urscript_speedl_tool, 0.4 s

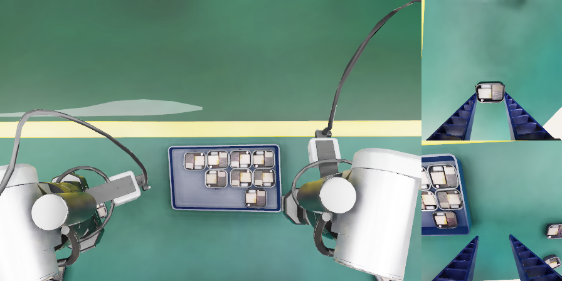R 171 651 -48, 0 100 0, 100 0 0, 51. L -221 646 -51, 0 100 -1, 38 -1 -92, 44. Camera 709, -1 99 11, 100 1 0

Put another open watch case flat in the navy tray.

speedl(in_tool([-0.017, 0.085, 0.007, 0.00, 0.00, -0.02]), a=5) # right
rq_move(127) # right
speedl(in_tool([0.111, 0.015, 0.005, 0.00, 0.02, -0.39]), a=5) # left
rq_move(176) # left
